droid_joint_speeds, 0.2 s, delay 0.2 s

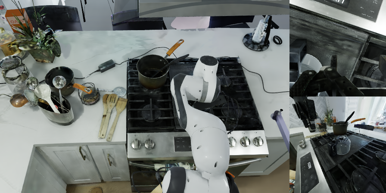R joints -13 -20 -42 -122 -11 106 -29, 239 -407 198, 1 2 -100, 37 93 3, 59. Camera -94 198 1206, 44 -39 -81, -66 -75 0

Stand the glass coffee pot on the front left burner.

[-0.03, 0.42, -0.20, 0.29, 0.27, 0.02, -0.26, 0.30]
